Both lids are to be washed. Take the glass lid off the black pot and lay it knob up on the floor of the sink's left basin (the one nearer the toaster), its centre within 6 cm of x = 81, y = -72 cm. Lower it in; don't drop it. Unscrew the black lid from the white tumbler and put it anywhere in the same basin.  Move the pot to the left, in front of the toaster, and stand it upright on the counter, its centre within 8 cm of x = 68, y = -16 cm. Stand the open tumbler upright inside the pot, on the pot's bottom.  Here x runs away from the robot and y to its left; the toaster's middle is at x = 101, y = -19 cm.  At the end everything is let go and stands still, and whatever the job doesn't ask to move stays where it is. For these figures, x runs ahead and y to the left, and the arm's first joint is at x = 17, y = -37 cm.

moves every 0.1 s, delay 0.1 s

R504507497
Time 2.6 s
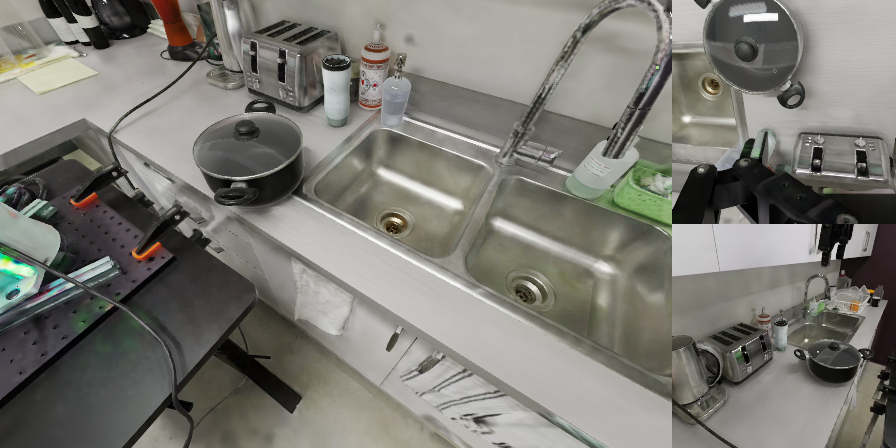C552 R406500412524597497424520562088e364425297

R507513495501500501500
R517529488502499502500
R526543482503499502500
R535557474504497503500
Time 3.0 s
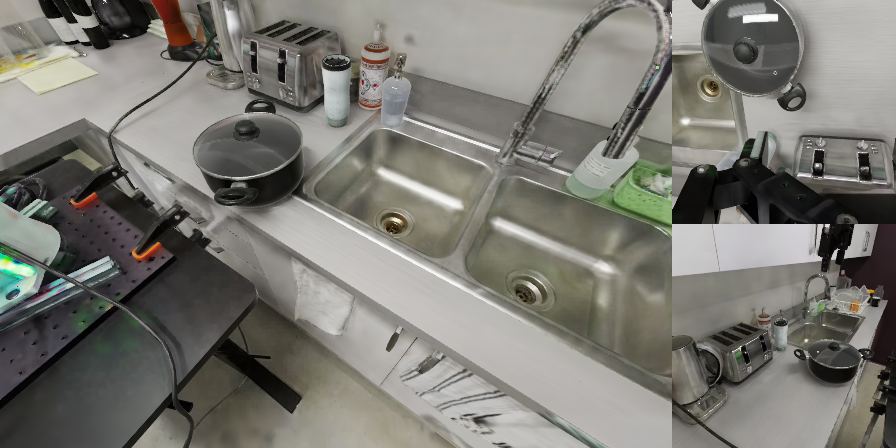C552 R410507411522597498424519562088e364425296

R540565468505497504500
R542569464506496504500
R541570463506496504500
R540570463507496504500
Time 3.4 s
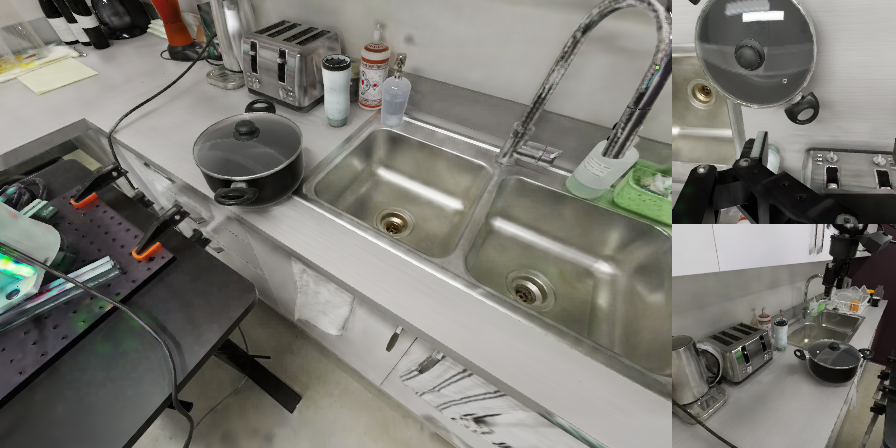C552 R423528402519598502422514561088e367425296

R539570466507497504500
R539570468506497504500
R540571470505497505500
R538566473505496504500
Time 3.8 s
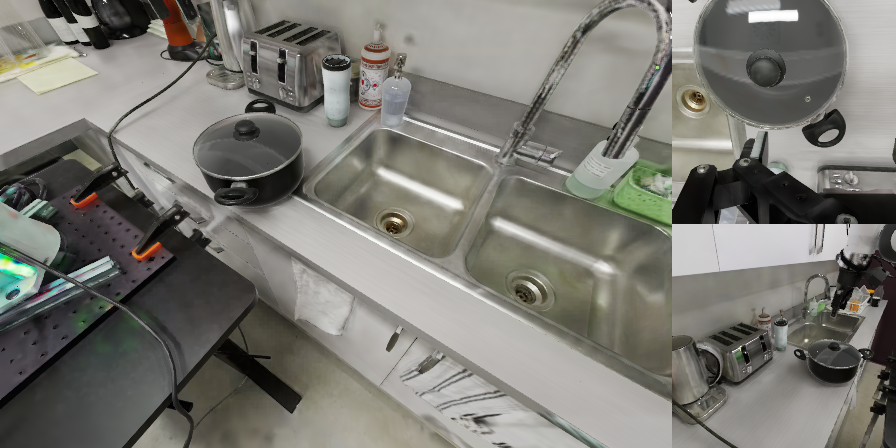C552 R433547392516598508421508561088e371424299

R536562477504497504500
R530552482504497503500
R526543486503497503500
R520531491502498502500
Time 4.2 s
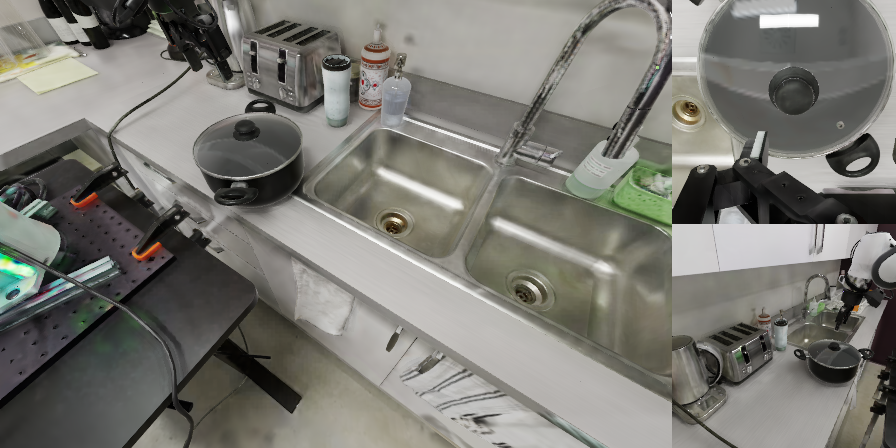C552 R443565384512599512420502559088e382424309

R516522494
R511511499
R508504502
R506499504
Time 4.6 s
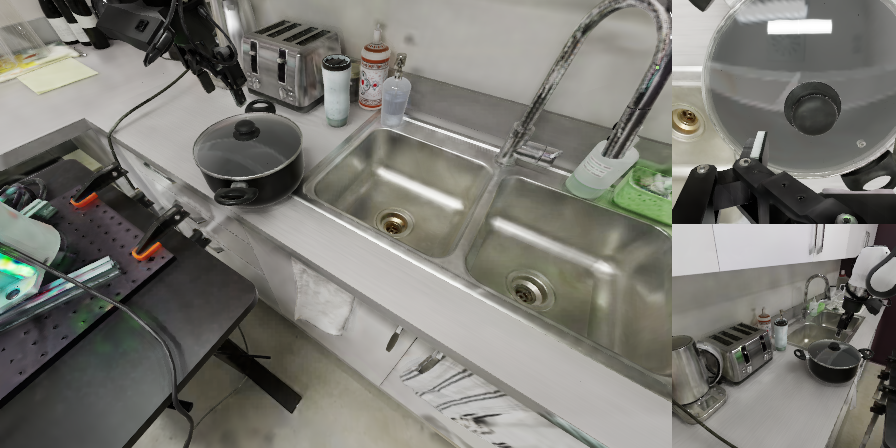C552 R446573381510599513419500559088e388426315

R506498504
R506498504
R506498504
R505498503
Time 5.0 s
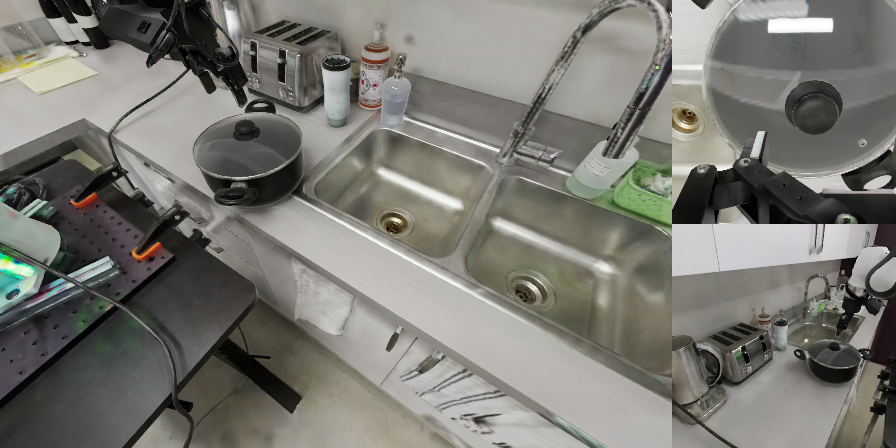C552 R447572381510599513419500559088e388426316

R503500502
hold
hold
hold
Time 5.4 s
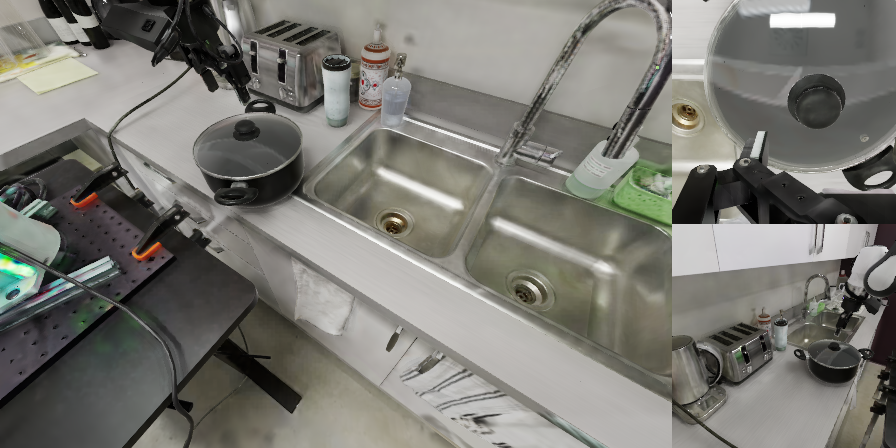C552 R447572382510599514419500558088e389426316

hold
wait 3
R500504501
R501510501
R502523502
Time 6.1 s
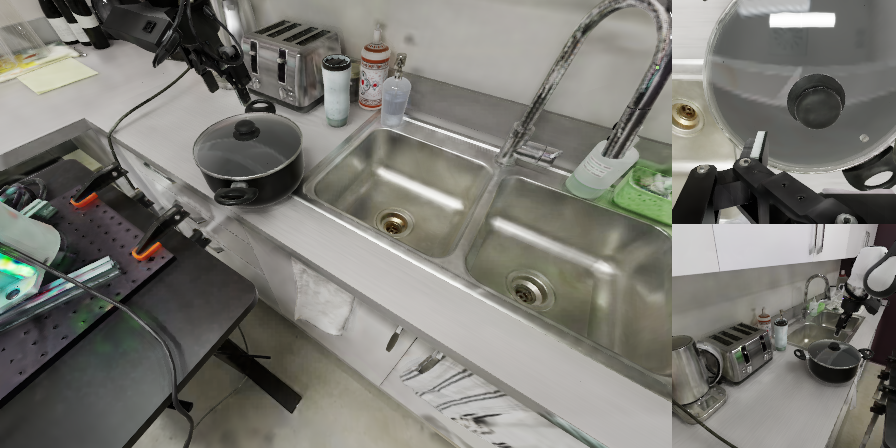C552 R447572382510599514419500558088e389426317

R503534504
R503539505
R503539506
R502531507
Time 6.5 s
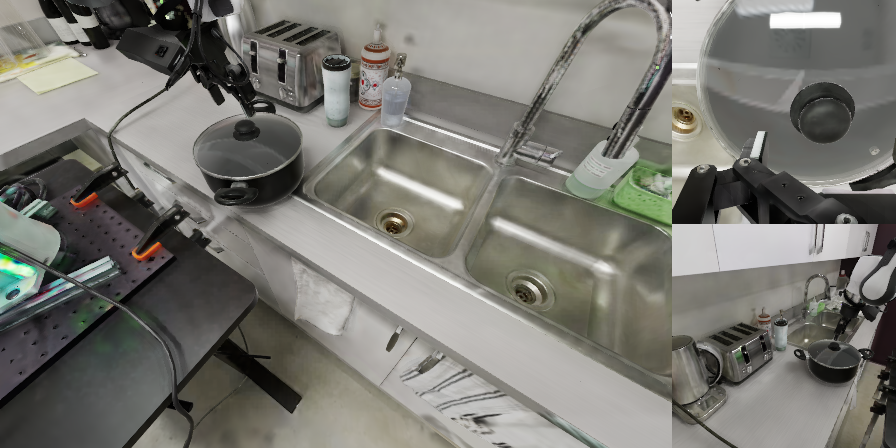C552 R448580382511598514419500558088e394429323

R502523507
R502513505
R502506504
R501501503
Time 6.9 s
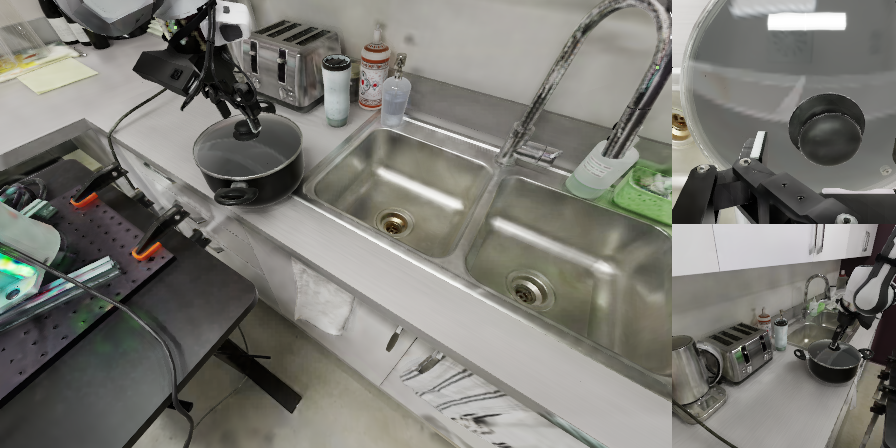C552 R449587383510599513419501558088e400432330

R500499502
R499499502501499500460
R498499501501499501460
R498499501501500501460
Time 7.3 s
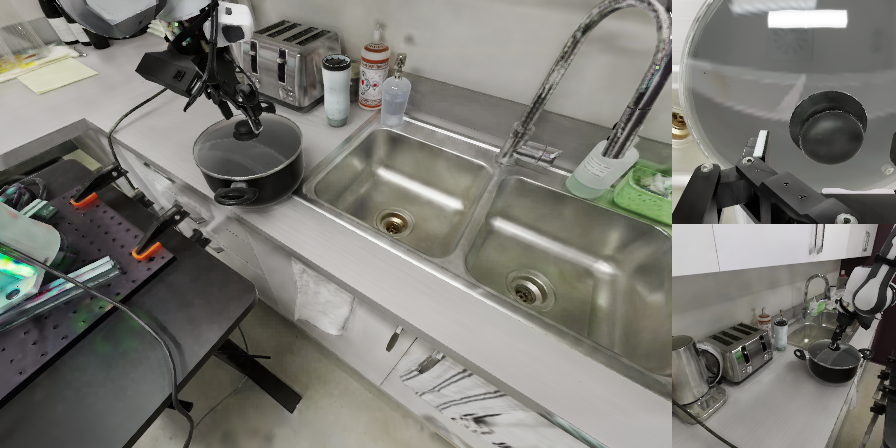C552 R449588384510599514418501558075e400433331

R499499500501500500460
R500499499500500500460
R499499500500500500460
R499499499500500500460
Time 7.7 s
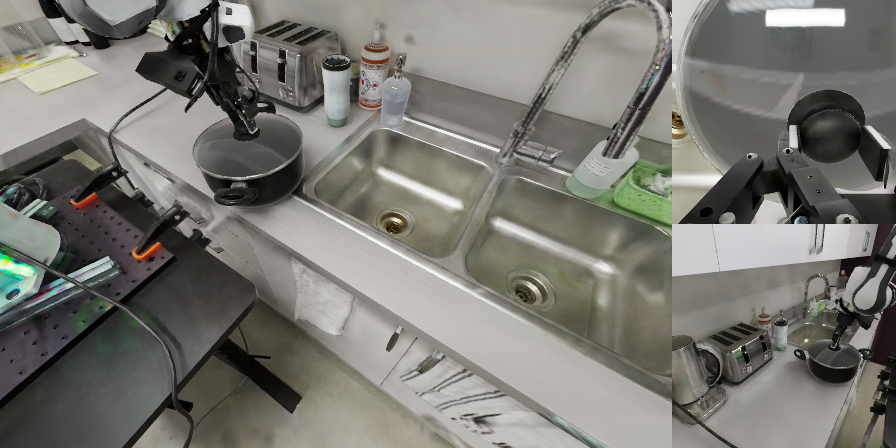C552 R449588384510598514418500558046e401433330

R499499499500500500460
R499492499500500500460
R499486499500500500460
R499475499
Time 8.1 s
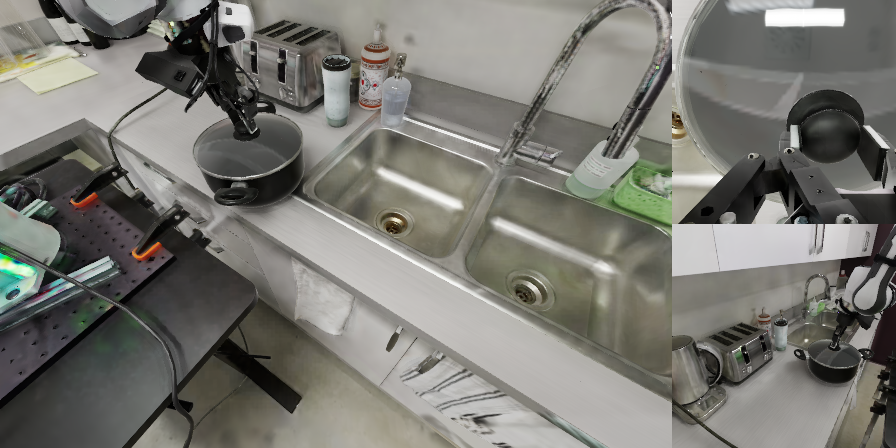C552 R449588384510598514418500558045e401433330

R499465499
R499461499
R498461499
R497469498
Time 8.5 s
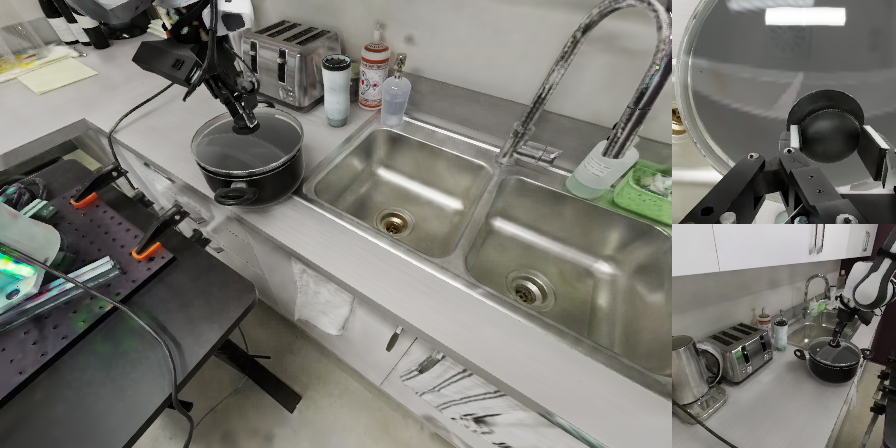C552 R450582384510599514418500557045e397430327

R495478497
R495485497
R496489498
R497489499
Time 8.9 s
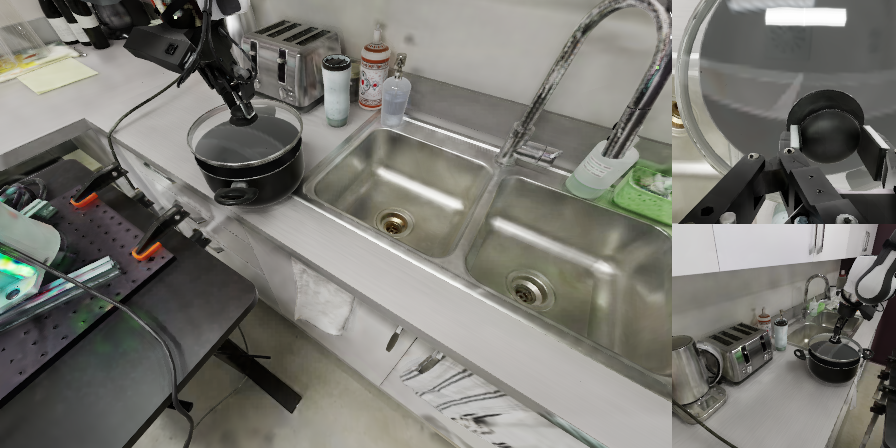C552 R449579384510598514417500556045e394429323

R497489499
R498489500
R498491500
R499495499
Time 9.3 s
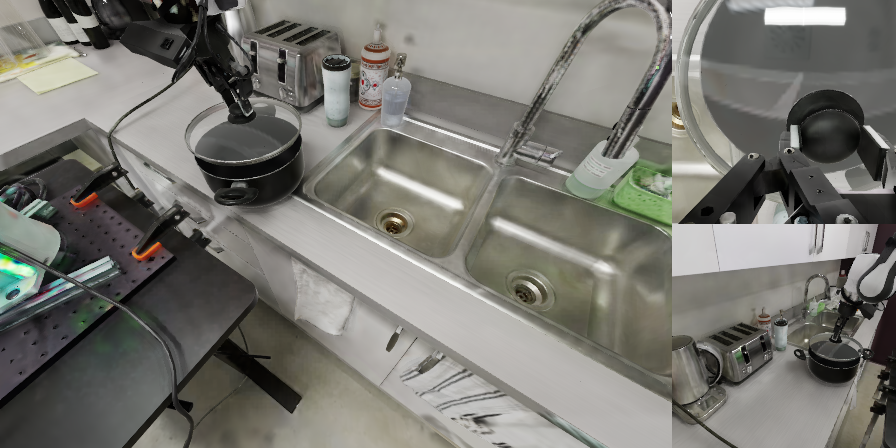C552 R449577384510599514418500557045e393428322

hold
hold
R500502500
R501502501
